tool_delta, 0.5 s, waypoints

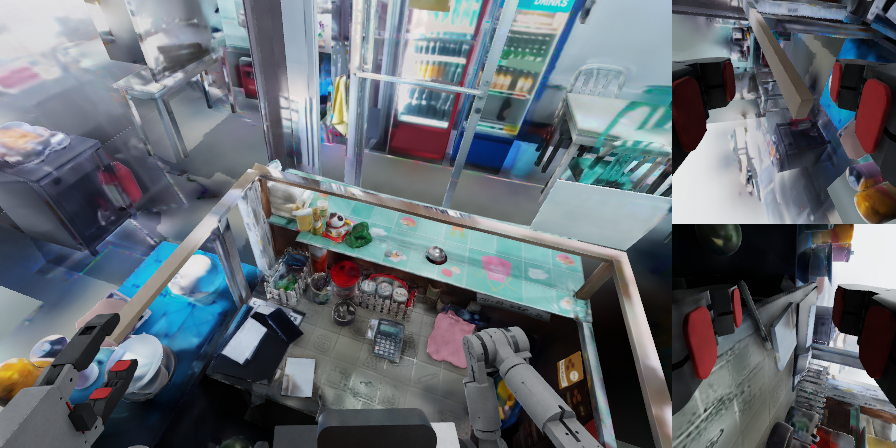R -7 1167 290, -87 39 31, -37 -92 13, 106. L -462 702 325, -5 36 93, 1 93 -36, 106. Camera 1241, 1 71 70, 100 -1 0

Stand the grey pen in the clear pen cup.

R518445512479485508500 L500500500500500500500
